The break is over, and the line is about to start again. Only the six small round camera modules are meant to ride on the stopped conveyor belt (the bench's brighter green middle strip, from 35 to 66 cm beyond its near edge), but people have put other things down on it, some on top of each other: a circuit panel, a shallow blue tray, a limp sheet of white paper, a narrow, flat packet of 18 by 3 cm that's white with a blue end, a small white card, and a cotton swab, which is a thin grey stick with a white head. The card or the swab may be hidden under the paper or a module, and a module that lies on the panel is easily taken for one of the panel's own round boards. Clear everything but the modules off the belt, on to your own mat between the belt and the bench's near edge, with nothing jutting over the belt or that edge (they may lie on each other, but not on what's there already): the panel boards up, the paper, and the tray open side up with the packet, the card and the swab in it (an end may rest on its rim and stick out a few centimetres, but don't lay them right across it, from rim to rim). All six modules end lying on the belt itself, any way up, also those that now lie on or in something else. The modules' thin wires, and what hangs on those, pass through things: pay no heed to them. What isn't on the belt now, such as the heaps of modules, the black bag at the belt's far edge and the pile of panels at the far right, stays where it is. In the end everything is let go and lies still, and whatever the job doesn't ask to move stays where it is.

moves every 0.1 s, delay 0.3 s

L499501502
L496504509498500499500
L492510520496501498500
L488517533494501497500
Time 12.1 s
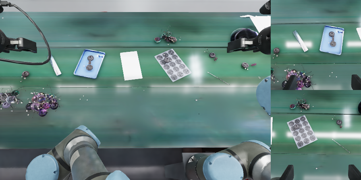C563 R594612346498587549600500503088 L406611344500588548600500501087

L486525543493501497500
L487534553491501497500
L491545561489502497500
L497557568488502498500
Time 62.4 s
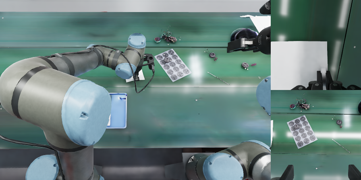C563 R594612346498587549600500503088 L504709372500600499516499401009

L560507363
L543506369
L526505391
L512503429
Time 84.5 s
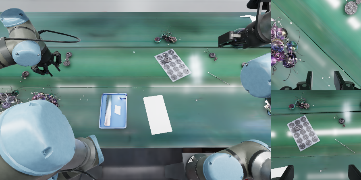C563 R588617357498590543600503497088 L403673361500600500570500571038

R461577571487515505500
R462587567487516504500
R463595561487516503500
R467600553487516503500
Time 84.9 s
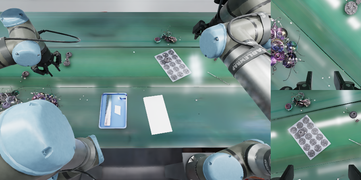C563 R576637381498595530598508480088 L403673361500600500570500571038

R470602543488515502500
R474599534489514501500
R479591525490512500500
R484577517492510500500
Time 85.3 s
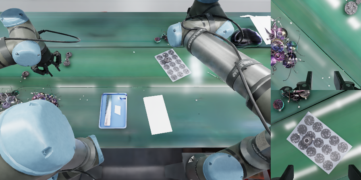C563 R563671402499599514591507460088 L403673361500600500570500571038

R489559510494508500500
R492537505496505500500
R496516503
R498504501
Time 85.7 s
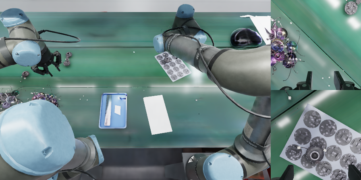C563 R556703411500600502584501446088 L403673361500600500570500571038

hold
hold
hold
R500502501500500500468
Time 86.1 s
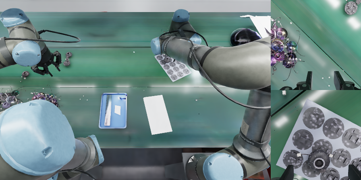C563 R555709412500600500582500443088 L403673361500600500570500571038

R500504502500500500468
R500505502500500500469
R500505502501500500486
R501504502
R501503501
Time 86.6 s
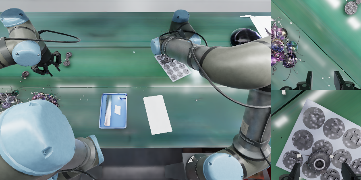C563 R555710412500600499582499443063 L403673361500600500570500571038

R501503500
R501503500
R501504500
R501504500
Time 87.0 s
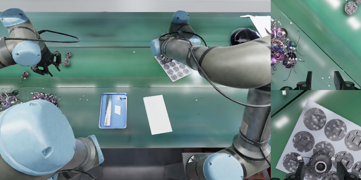C563 R554712413500600500582500443056 L403673361500600500570500571038

R501504499
R501504499
R501504499
R501504500
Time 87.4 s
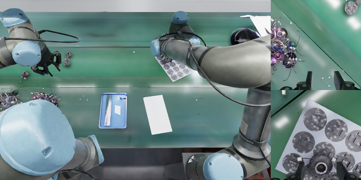C563 R554712413500600500582500443056 L403673361500600500570500571038

R501504500
R501503500
R501503500
R501503499
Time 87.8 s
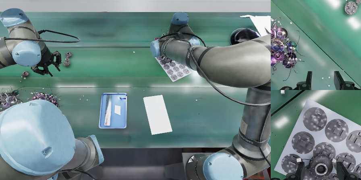C563 R554714413500600500582500443056 L403673361500600500570500571038

R501503499
R501502499
hold
hold
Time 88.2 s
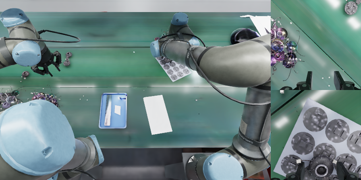C563 R554714413500600500582500443056 L403673361500600500570500571038

hold
R501501500499500500474
R501501500499500500474
R500500500500500500475
R499499501501500500489
R499499500500500500489
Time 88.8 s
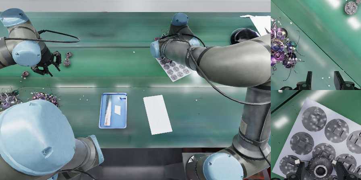C563 R555715413500600500582500443048 L403673361500600500570500571038

R500499500500500500489
hold
hold
hold
